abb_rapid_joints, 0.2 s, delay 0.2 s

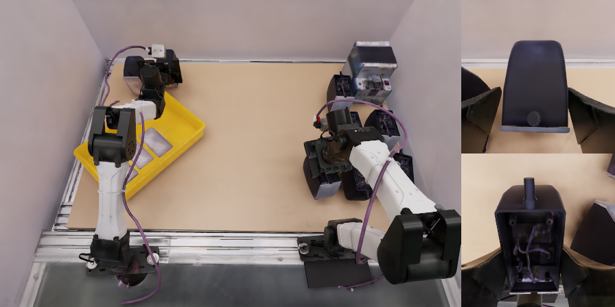R joints 2 67 47 -51 -1 -5, 207 -296 89, 29 3 -96, 12 -99 1, 62. L joints -10 143 99 41 -6 -1, 680 202 88, 99 -7 -8, -7 -100 0, 87. Camera -117 -5 842, 47 -2 -88, -6 -100 -1
T_ROB_R: MoveAbsJ [1.5,67.0,46.9,-51.4,-1.3,-4.5], vmax, fine, tool0;
T_ROB_R: g_MoveTo 61.9;
T_ROB_L: MoveAbsJ [-10.3,143.4,98.7,40.6,-6.0,-0.6], vmax, fine, tool0;
T_ROB_L: g_MoveTo 86.8;

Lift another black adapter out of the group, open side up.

T_ROB_R: MoveAbsJ [1.5,66.9,47.4,-51.9,-1.7,-4.4], vmax, fine, tool0;
T_ROB_R: g_MoveTo 40.4;
T_ROB_L: MoveAbsJ [-10.4,137.6,94.1,39.3,-5.7,-0.6], vmax, fine, tool0;
T_ROB_L: g_MoveTo 87.4;
